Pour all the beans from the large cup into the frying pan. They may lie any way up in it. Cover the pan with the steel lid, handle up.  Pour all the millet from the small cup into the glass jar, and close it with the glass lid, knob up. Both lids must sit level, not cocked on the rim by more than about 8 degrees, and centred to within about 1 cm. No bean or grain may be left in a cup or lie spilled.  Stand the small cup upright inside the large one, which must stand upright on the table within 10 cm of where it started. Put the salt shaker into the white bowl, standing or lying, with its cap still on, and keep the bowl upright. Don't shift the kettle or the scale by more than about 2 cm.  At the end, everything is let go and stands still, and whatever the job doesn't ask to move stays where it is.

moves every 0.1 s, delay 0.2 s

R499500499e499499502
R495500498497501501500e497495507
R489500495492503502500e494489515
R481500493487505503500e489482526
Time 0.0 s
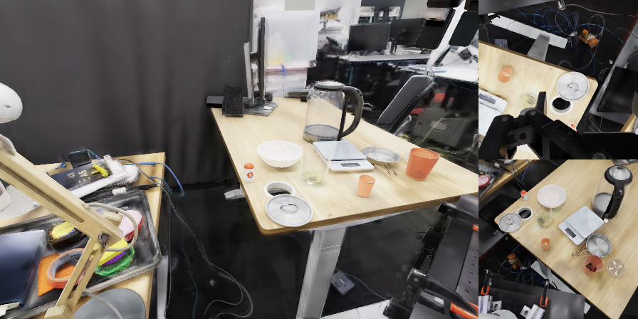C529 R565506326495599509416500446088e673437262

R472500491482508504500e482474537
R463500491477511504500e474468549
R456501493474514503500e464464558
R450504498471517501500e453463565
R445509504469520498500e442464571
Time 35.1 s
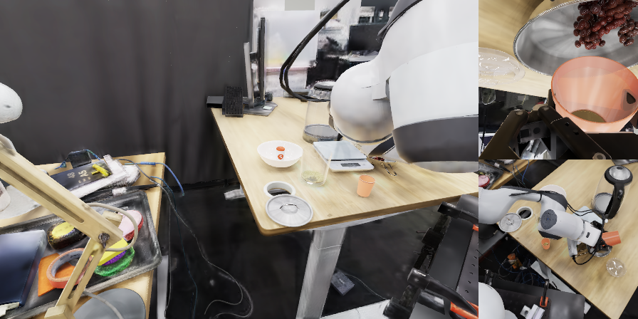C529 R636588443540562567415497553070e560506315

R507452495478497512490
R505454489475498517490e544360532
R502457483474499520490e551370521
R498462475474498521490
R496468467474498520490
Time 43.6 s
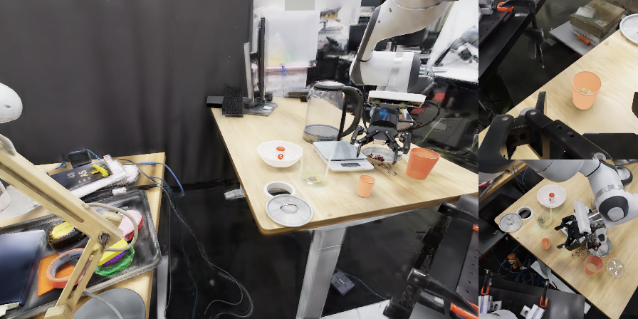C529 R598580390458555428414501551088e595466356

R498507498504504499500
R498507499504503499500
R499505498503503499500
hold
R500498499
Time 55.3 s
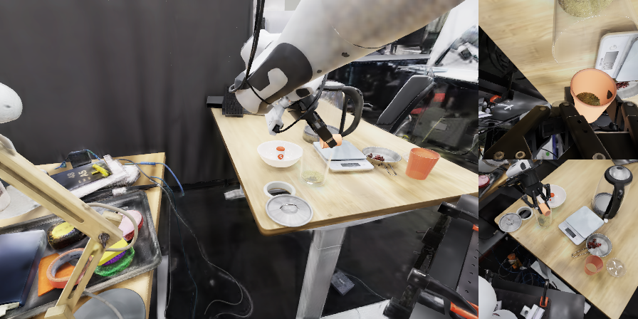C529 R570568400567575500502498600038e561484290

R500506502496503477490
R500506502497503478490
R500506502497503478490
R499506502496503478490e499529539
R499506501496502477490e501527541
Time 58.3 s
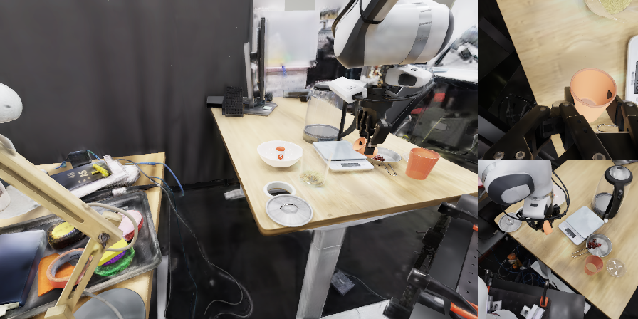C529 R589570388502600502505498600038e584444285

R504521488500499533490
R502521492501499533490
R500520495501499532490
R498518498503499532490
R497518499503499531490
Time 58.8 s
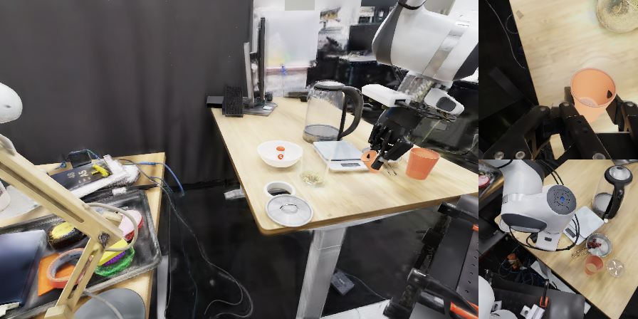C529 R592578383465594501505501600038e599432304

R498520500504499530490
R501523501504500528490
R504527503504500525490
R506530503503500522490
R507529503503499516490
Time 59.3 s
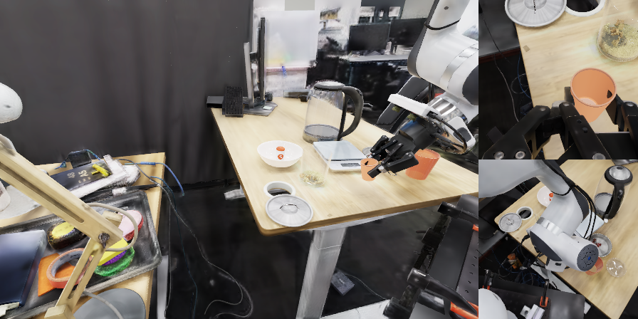C529 R589582382430571502505502600038e601435325

R507528502502499508490
R506526502502499503490
R503523501
R502520500
R504520500
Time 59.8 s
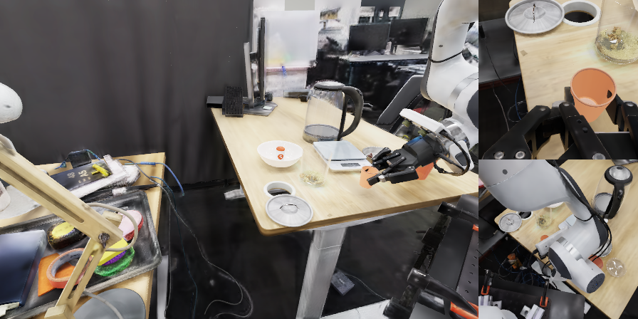C529 R590589382418558503504501600038e596447340

R505519500
R507516500
R507513500
R507510501
R506509501
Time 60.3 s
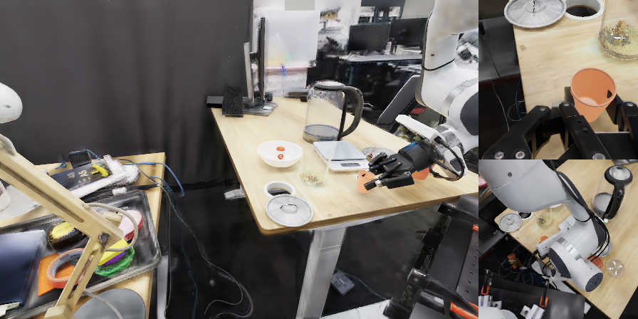C529 R589592382418558502503501600038e594451343

R506508500
R505508499
R504506499
R502503500
hold
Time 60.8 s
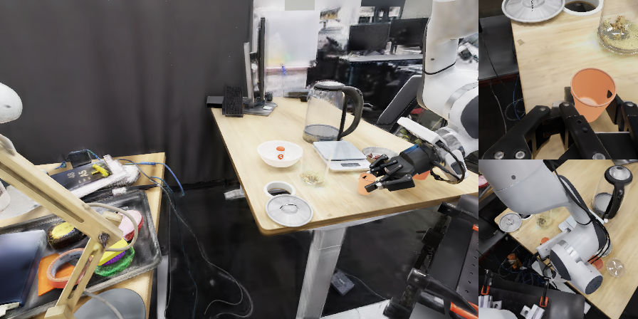C529 R590594382418558503504500600038e593453344

hold
R499498500
hold
hold
hold
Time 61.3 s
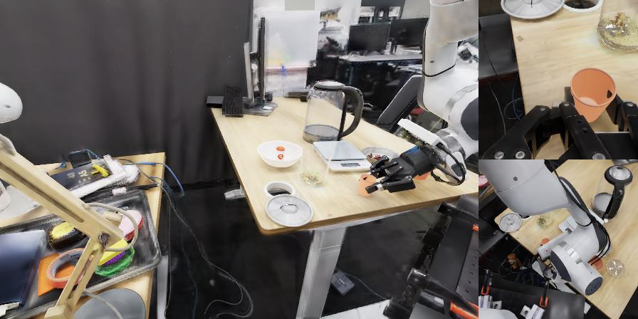C529 R591595383418558503504500600038e593454345

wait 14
R501500500499500500516
R501500501499500500516
R501500501499500500516
R501500501499500500510
hold
hold
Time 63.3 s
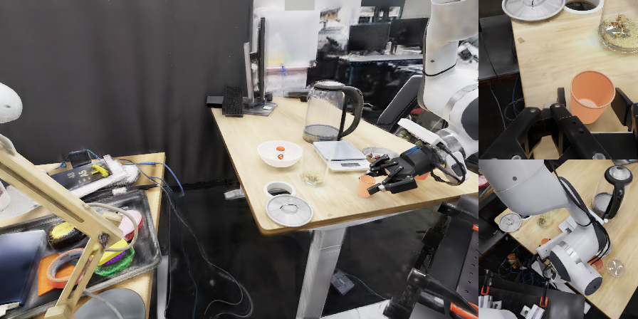C529 R590595382418557503504500600053e593454345

hold
hold
hold
hold
hold
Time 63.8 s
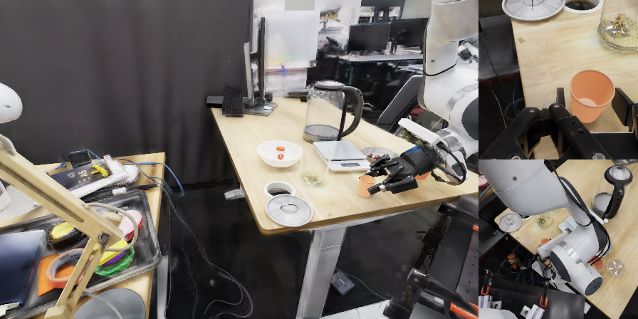C529 R591595382418558503504500600054e593454344

hold
R500495501500498494500
R500490501500496487500
R500486501501495479500
R496482499501494475500
R494481494501493474500
R495481491501493474500
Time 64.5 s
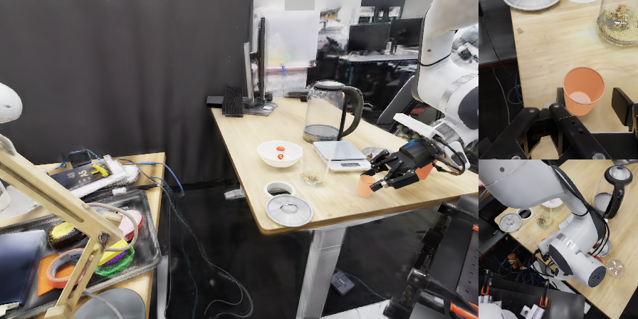C529 R592593384427568500500500600054e592450337

R499483491502494474500
R501484492503494474500
R502484494503494474500
R502485495504493474500
R501487500504493474500
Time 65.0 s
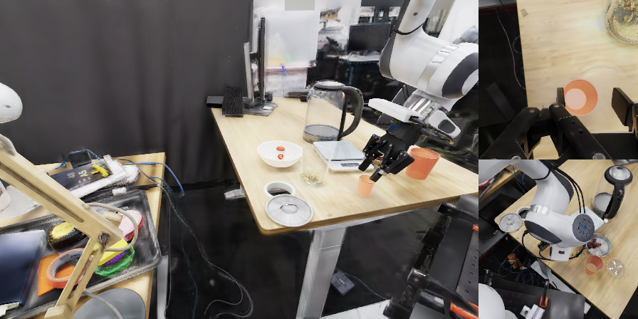C529 R591586384455589495490501600054e591439316

R501490503505493474500
R501494507506494477500
R502498512506494478500
R503500515506495479500
R504501514506496484500
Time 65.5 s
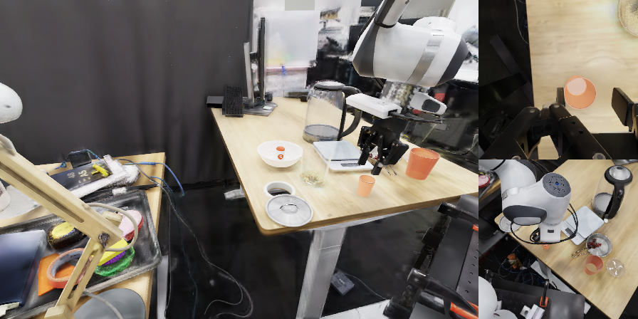C529 R590582384481598495483502598054e590437302

R504501511505497489500
R503502507503498493500
R502502504502498496500
R500502503501498498500
R498502502
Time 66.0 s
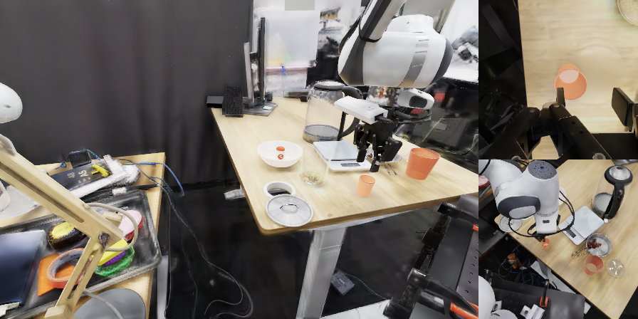C529 R591582387498600499479501598054e583444295

R498502502
R498502501
R499502500
hold
hold
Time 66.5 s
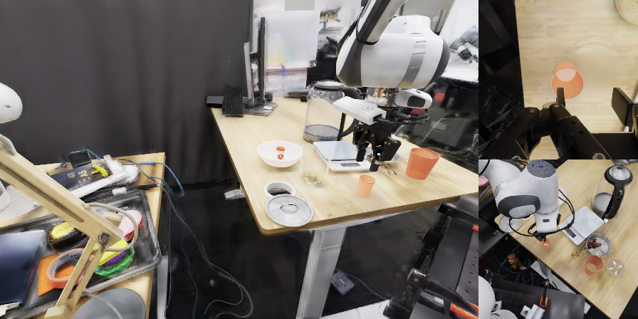C529 R591582388500600500478500598054e582445295

hold
hold
hold
R498507499500500501482
R498513499500500501482
R499517499500500501485
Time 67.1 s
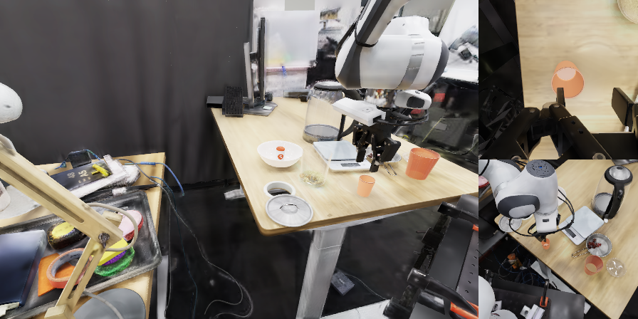C529 R591582387501600500478500598052e581446295

R501516502501500500495
R502511505
R502509507
R501509507
R501510506
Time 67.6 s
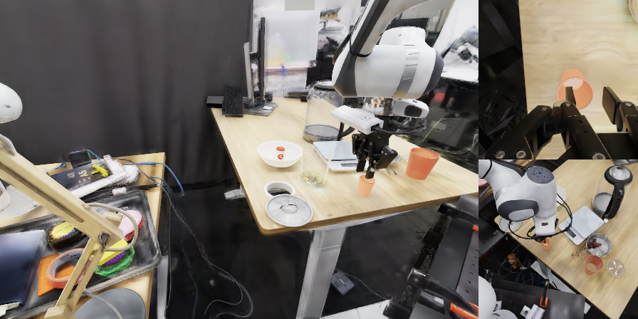C529 R591587385500600498478502598036e579448296

R502510506
R503509507
R503506507
R503504507
R502501507
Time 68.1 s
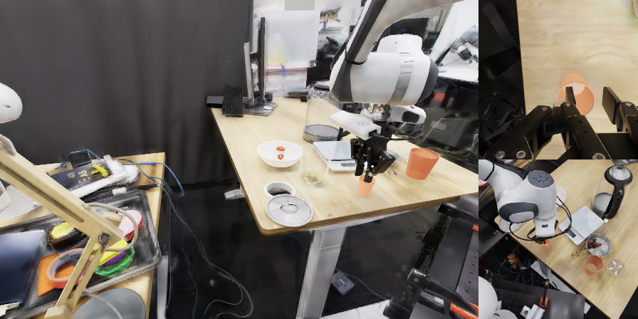C529 R590590385500600498478502598036e577450297

R502500507
R502500507
R502500507
R502500505
R501500503
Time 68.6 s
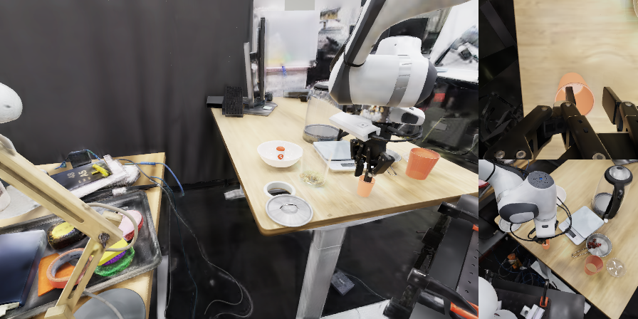C529 R590591386500600499478501598036e577450298

hold
hold
hold
hold
R499500499499500500464
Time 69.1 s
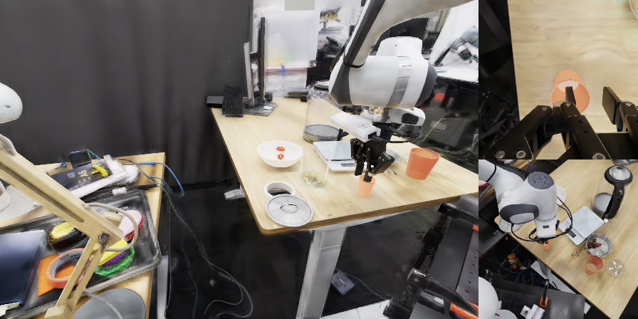C529 R591591387500600500478500598036e577451298

R499500499499500500464
R499500499499500500467
R500499499499500500477
R500499499499500500487
R500499499499500500494
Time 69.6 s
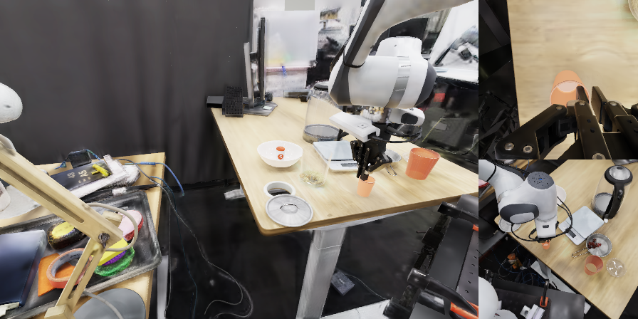C529 R591591387500600500478500597010e577451298

R500486499499502500494
R500472499500503499494
R502453498500507498494
R501439494499511497494
R517436495499515496494
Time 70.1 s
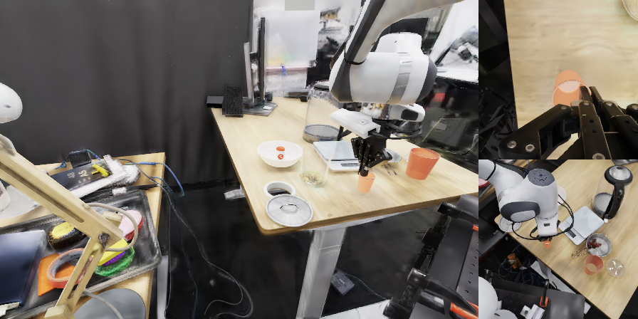C529 R591589389501600501478499597006e577450298

R532440498499518496494
R544459502498517495494
R549476505498516495494
R549487507498514494494
R538493505499511495494
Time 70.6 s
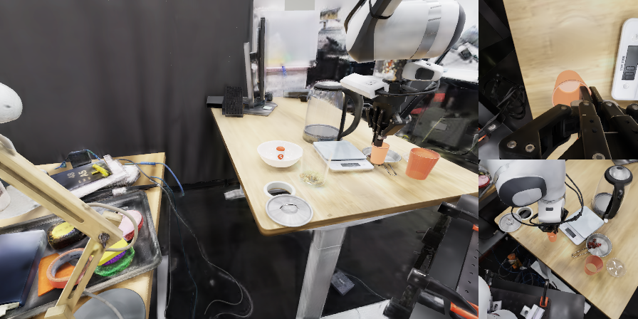C529 R600567393506600502493499600006e583444289

R538495507499511494494
R539495509499511494494
R543495512499511494494
R535496510499510495494
R534497512498510495494
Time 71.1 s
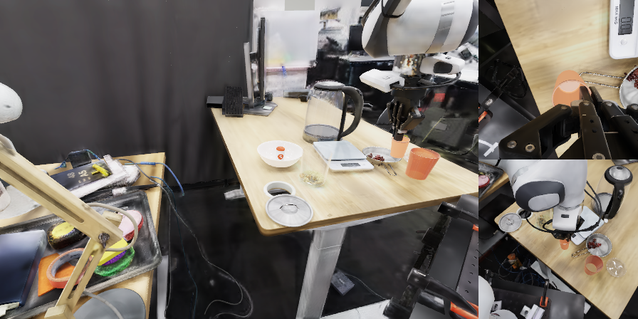C529 R615565397510600500506499600006e582444295

R534497514498510494494
R537497515498510494494
R531497513498509494494
R527499512498508495494
R522500510498507495494
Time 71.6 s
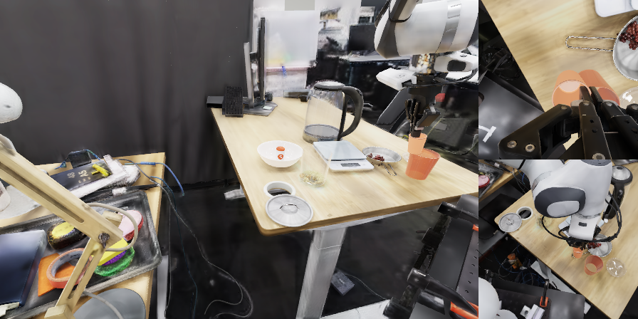C529 R630565402514599498517499599006e581446305

R519500509498507495494
R516500507498506495494
R513500506498506495494
R510500505498505496494
R508499504498505496494
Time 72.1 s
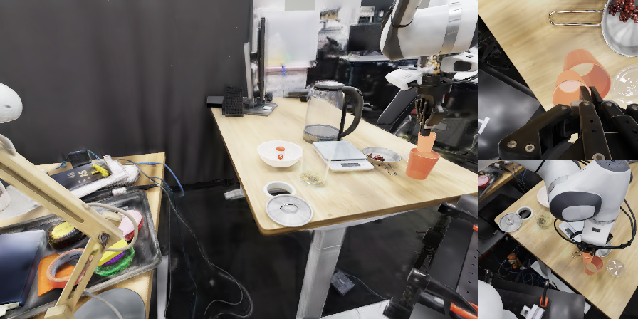C529 R640566406516599497524499597006e581448313

R508499504498504496494
R507499503498504496494
R507499503498504497495
R505499502498504497494
R502498502498504497494
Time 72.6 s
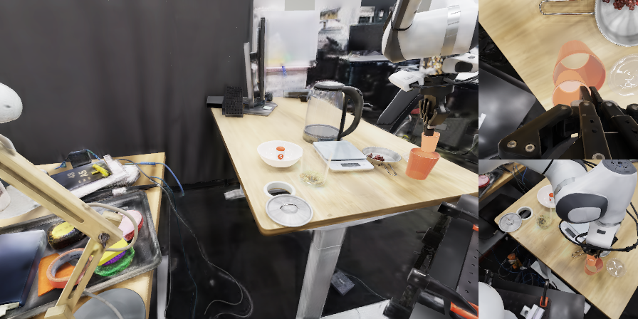C529 R643566407517598496526499596006e580449316

R500498501498503497494
R498497500498503497495
R498498499498502497495
R498498499498502497495
R498498500499502498495
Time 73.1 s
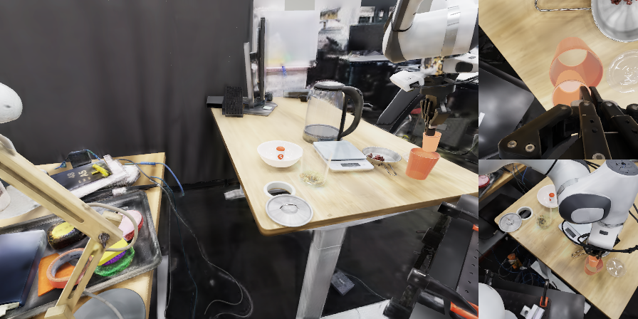C529 R645567408518598495528499596006e580450318

R499498500
hold
hold
hold
hold
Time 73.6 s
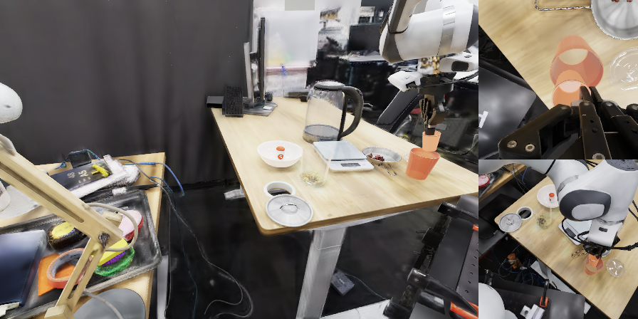C529 R645566408520598494530500595006e579451318

hold
R500514499501500504495
R502529499502500508495
R503542500504500512495
R504537502504499511495
R505533502505498512495
R502527504506498513495
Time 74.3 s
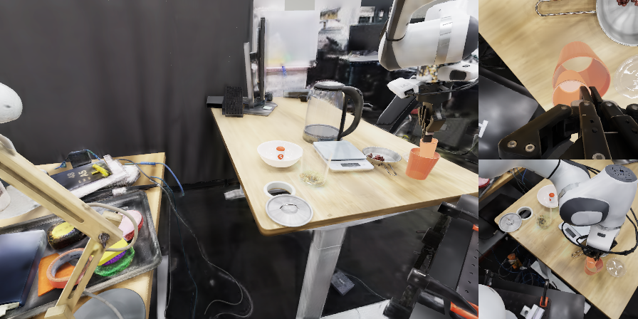C529 R645573407516598493531502595006e580452322

R499525505507498513495
R499522505507498512495
R499516505506498510495
R499513505506498507495
R498510505505498505495
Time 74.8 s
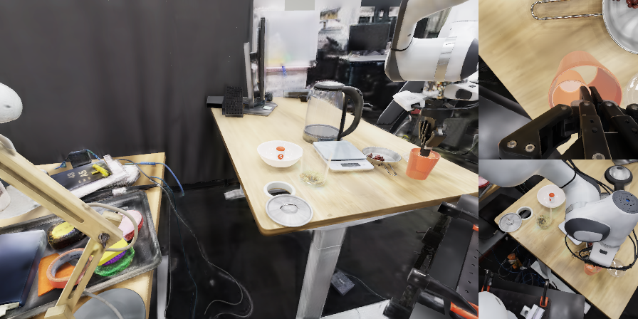C529 R646584407506600495531503595006e584452331

R498510506505498504495
R499510506505498503495
R501510506504498503495
R503509506504499502495
R504506506504499502495
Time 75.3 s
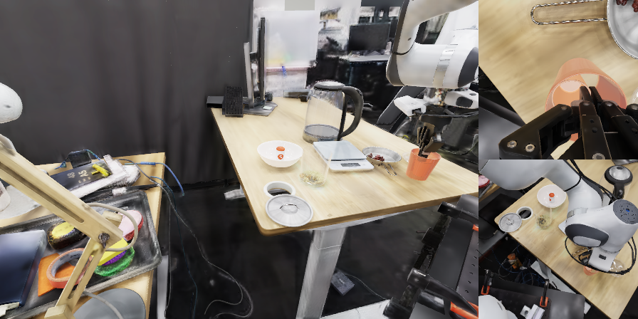C529 R645588407502600496531503595005e586452334

R504504506504499501495
R504502506504498501495
R504502506504498501495
R504502505504498501495
R504502505504498501495
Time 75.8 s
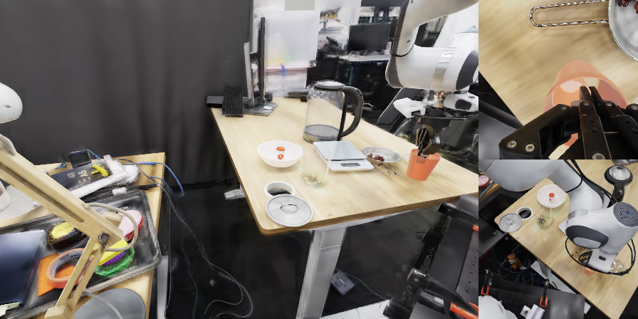C529 R645590407501600496531504595005e587452336

R504501504504499501495
R502500502
hold
R498499499
R498499498
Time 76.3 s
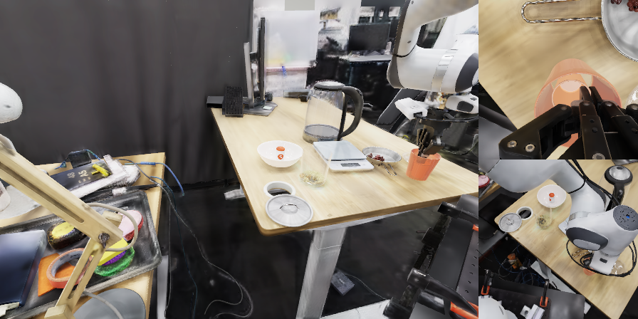C529 R647590409501600500530500595005e588452337

R498500497
R499500496
R500500496
R501500497
hold
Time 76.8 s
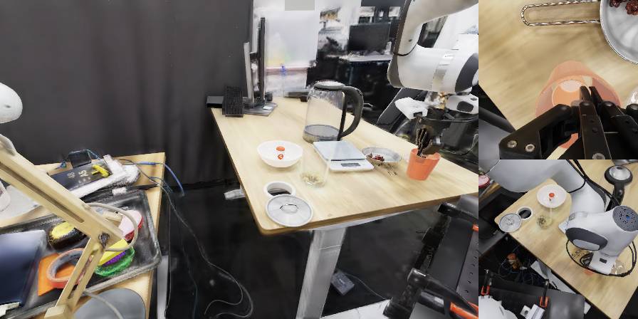C529 R646590409500600500530500595005e589451337

hold
hold
hold
R500499500499500499514
R500499500499500499506
R500487500499500497505
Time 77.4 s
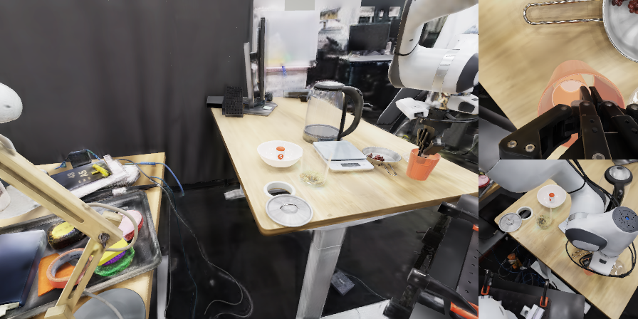C529 R646590408499600500530500595006e589451336

R500475500498500495500
R501459500496501489500
R500449498493503483500
R502442501493507484500
R507438506493511486500
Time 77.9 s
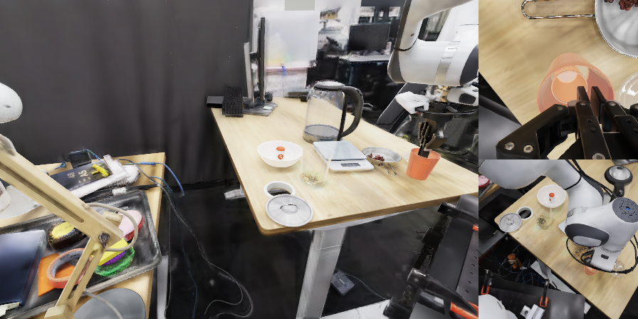C529 R647583409506600500528499596011e587450332

R520454518496512492500
R529470530498512497500
R533484536499512500500
R533502536499512503500
R528516536499511504500
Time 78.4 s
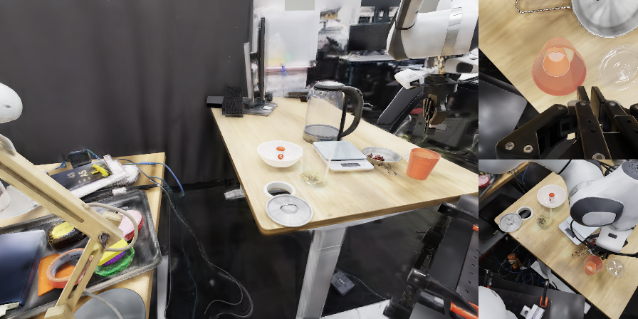C529 R650567414513599497536498593011e585449326

R520526533500510506500
R511523527500507505500
R508523523500505504500
R506522520500504503500
R506522518500503502500
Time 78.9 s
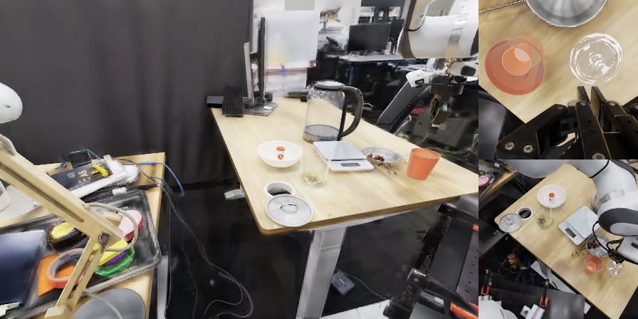C529 R660572423506600498548499588011e592451340

R507521516500502501500
R508519515500502500500
R507516514
R507515513500501500500
R506515512
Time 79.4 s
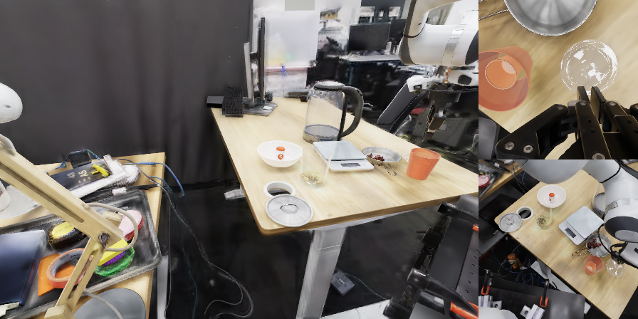C529 R661577427501600499552500586011e595454346

R507515512500501500500
R507514511
R506512510
R505510509
R504508508
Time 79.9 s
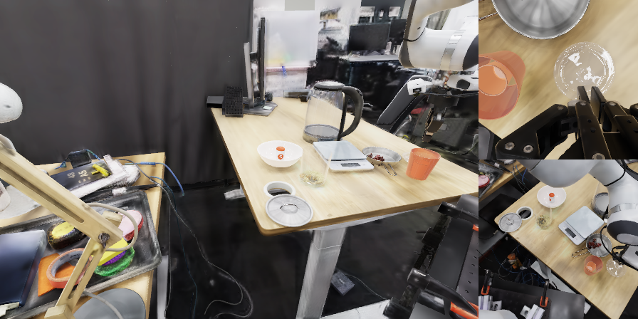C529 R662580428499600500553500585011e596455349

R503508507
R503507507
R504507506
R504507505
R503505503
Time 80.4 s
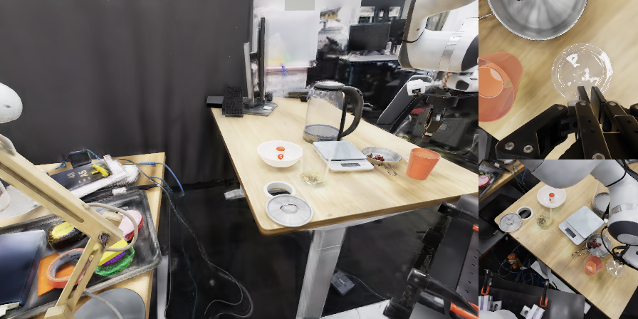C529 R662581430499600501553500585011e596456350

R501503501
hold
R498499500
R497498499
R497498499
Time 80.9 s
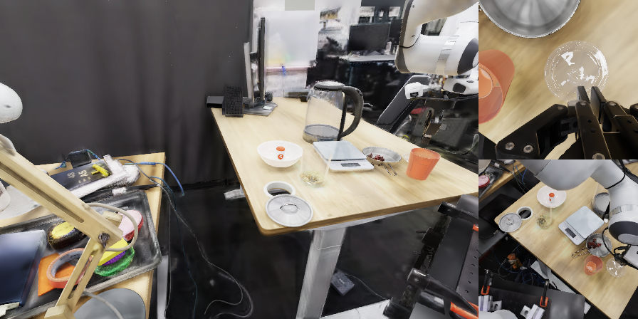C529 R664583431502600500553499585011e595459352

R498498498
R498498499
R499498499
R499497499
R499497500
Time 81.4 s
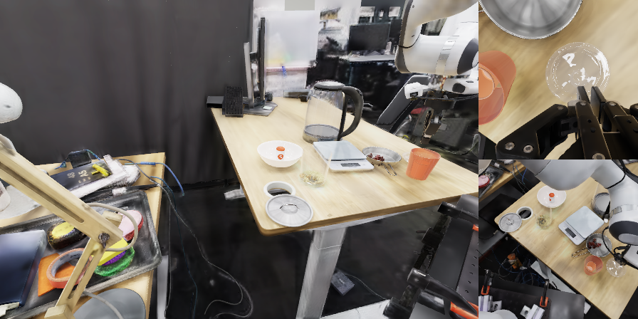C529 R663583431501600499553500585011e595460352

R499497500
R499498500
R499498499
R498499499
R498499499
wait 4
R500501498
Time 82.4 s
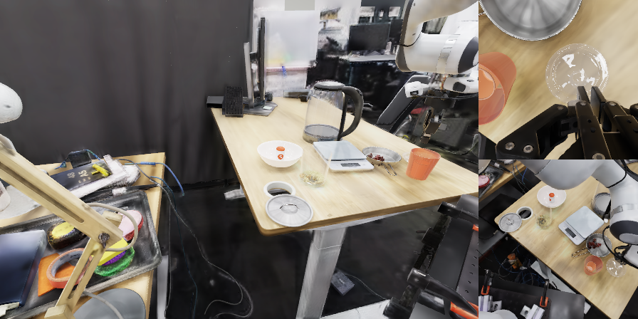C529 R663583431500600500553500585011e596459352

R500511497500501500539
R499520497500501500539
R499527497500501500535
R501529498500500499526
R506524500500499498517
R509522502501499496508
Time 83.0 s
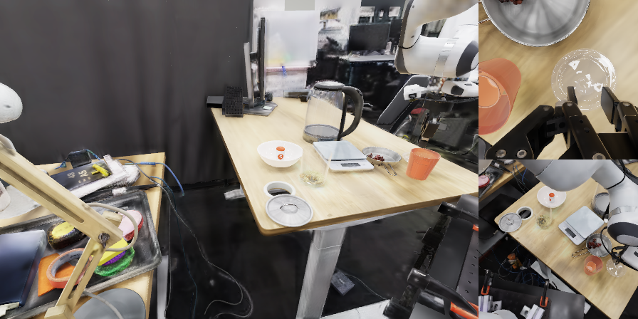C529 R661586430497600499554502584037e596460353

R510520504501498496500
R510520505502498496500
R510520505502497496500
R510519505502497496500
R510519505501497496500
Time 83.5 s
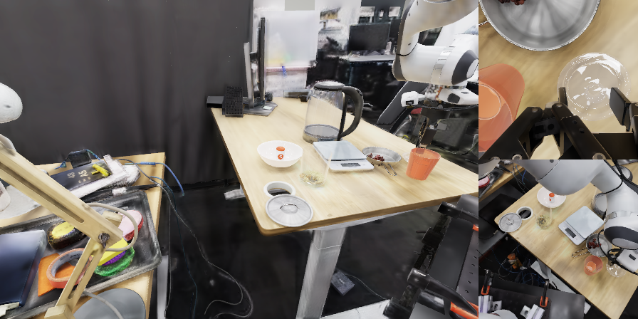C529 R660591428497600499556503583050e596462354

R510517506501497496500
R511514507501497496500
R511512508502497496500
R511511508502497496500
R511510507502497497500
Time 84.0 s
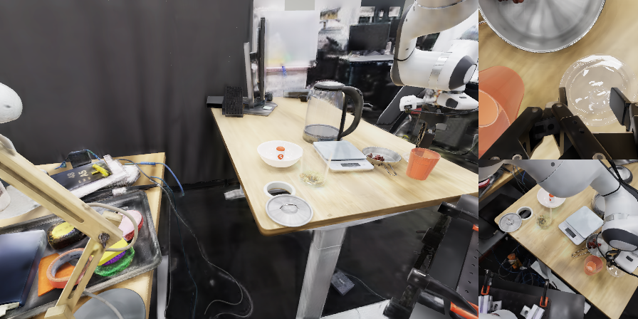C529 R659594428497600498556503583050e596463355

R511510507501497497500
R510509505501497497500
R507506504500498498500
R503503503
hold
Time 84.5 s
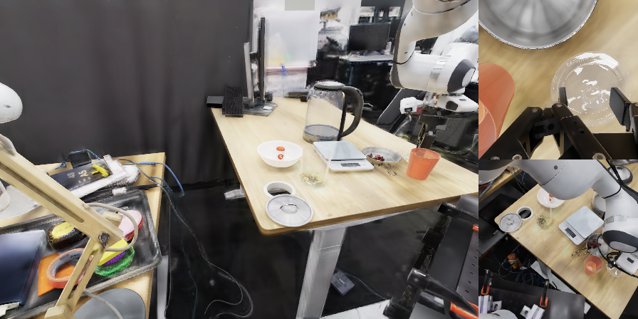C529 R662596429499600500554501584050e596465356

R498499501
R498498499
R499498499
R499498498
R499498498
